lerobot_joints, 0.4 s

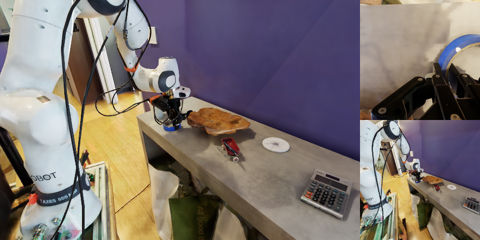R joints 37 28 2 -124 -3 154 29, 437 360 24, 2 1 -100, -23 97 1, 11. Camera 192 -509 522, 26 85 -46, 94 -34 -9
{"j1.pos": 37.2, "j2.pos": 27.9, "j3.pos": 1.8, "j4.pos": -124.1, "j5.pos": -3.2, "j6.pos": 153.7, "j7.pos": 29.0, "grip.pos": 13}

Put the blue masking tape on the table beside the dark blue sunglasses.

{"j1.pos": 37.1, "j2.pos": 27.2, "j3.pos": 1.9, "j4.pos": -124.2, "j5.pos": -3.2, "j6.pos": 153.1, "j7.pos": 29.0, "grip.pos": 43}
